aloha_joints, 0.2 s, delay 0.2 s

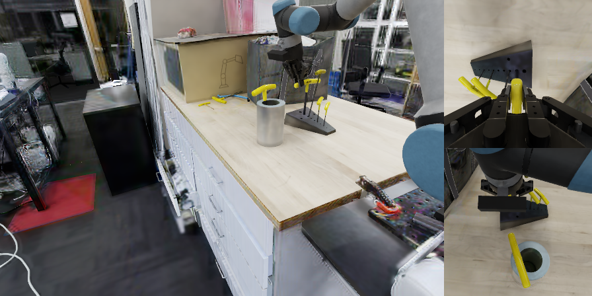R joints -192 -59 88 -124 -109 255, 679 -93 187, 1 -33 -94, 100 4 0, 16. Camera -100 571 440, 82 -33 -48, -40 -91 -7
[-3.358, -1.025, 1.532, -2.165, -1.899, 4.442, 0.18]

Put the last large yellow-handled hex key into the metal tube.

[-3.356, -1.066, 1.489, -2.082, -1.899, 4.444, 0.00]
